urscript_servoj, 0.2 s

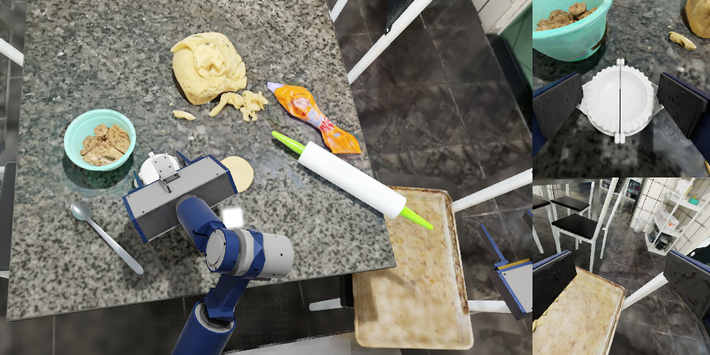R joints -135 94 126 -143 61 40 -59, 391 -390 -1, 94 1 -34, 11 -95 29, 86. L joints -109 -111 125 -104 44 100 -41, 567 287 34, 65 28 -70, 39 -92 0, 74. Camera 290 222 695, 34 -18 -92, -15 -98 13
servoj([-2.3545, 1.6487, 2.1922, -2.4938, 1.0688, 0.6994, -1.0269]) # right
rq_move(0) # right
servoj([-1.9012, -1.9305, 2.1731, -1.8099, 0.7764, 1.7483, -0.7115]) # left
rq_move(36) # left

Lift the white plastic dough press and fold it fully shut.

servoj([-2.3598, 1.6448, 2.1900, -2.4883, 1.0736, 0.6910, -1.0310]) # right
servoj([-1.9177, -1.9418, 2.1795, -1.8200, 0.7809, 1.7734, -0.7011]) # left
rq_move(48) # left
